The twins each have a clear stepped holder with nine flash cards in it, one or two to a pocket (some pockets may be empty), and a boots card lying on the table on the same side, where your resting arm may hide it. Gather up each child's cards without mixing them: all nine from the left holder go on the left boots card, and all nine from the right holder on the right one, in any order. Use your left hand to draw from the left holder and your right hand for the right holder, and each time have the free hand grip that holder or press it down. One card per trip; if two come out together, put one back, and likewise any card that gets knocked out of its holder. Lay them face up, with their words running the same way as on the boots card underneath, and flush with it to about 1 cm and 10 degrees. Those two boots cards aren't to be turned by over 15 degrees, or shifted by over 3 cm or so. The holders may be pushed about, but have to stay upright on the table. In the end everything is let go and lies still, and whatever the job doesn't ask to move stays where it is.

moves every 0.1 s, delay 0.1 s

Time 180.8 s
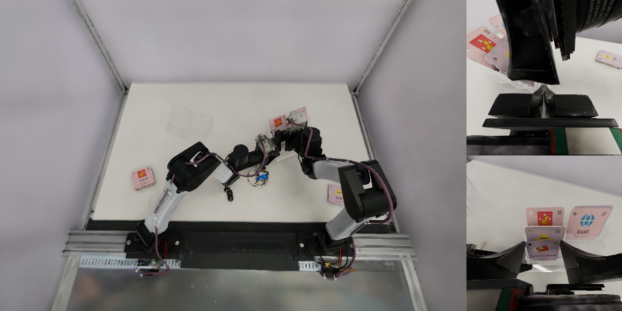C560 R544713401463532587592499539078 L542725387591508541541503409000

R500500500500500500495 L497518498495500505500
R500500500500500500495 L497518497495500505500
R499498500500500500505 L497518497495500505500
R500496501 L497518498495499505500
R499489504 L497518498495499505500
R498482507 L497518498495500505500
R496467510 L496518498495500505500
R495452512 L496518498495500505500
R504433506497503499500 L497518497495500505500
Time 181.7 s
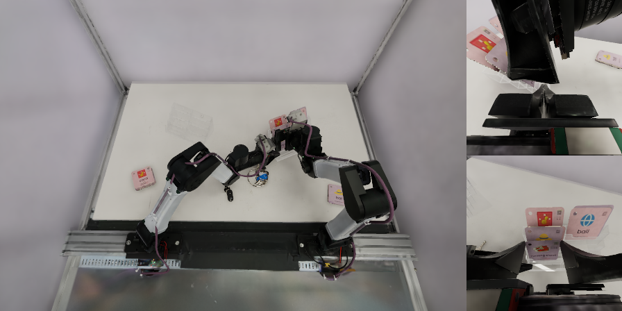C560 R544712402464535586592499539078 L542725387591508541541503409000

R513422497493506499500 L497518497495500505500
R532446475481512498500 L497518497495500505500
R547477456469518497500 L497518497495500505500
R560516441458523496500 L497518498495500505500
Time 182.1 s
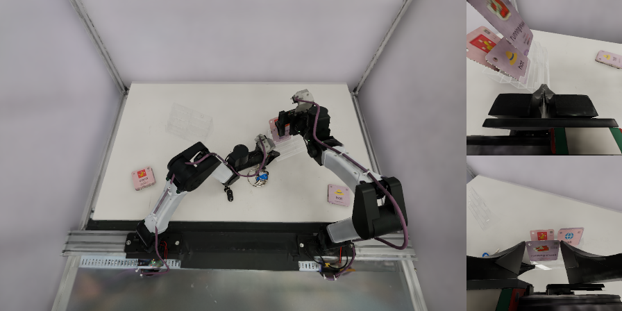C560 R547689403468536588594500534078 L542725387591508541541503409000

R563537434451525496500 L497518498495499505500
R562541430451524496500 L497518497495500505500
R561535428453524496500 L497518497495500505500
R559532428461520497500 L497518498495500505500
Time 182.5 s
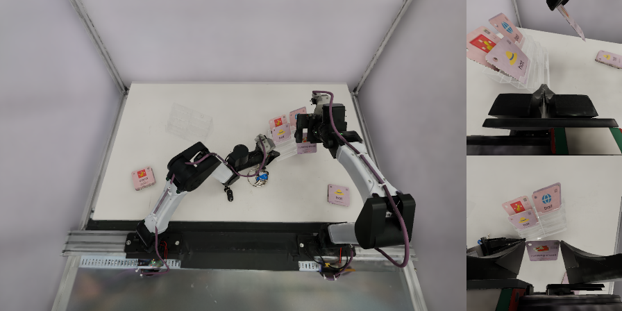C560 R563695391488566574599505512078 L542725387591508541541503409000

R558533428466517498500 L497518497495500505500
R556536429472513498500 L497518497495500505500
R555537429475509498500 L497518498495500505500
R547537433479505499500 L497518498495500505500
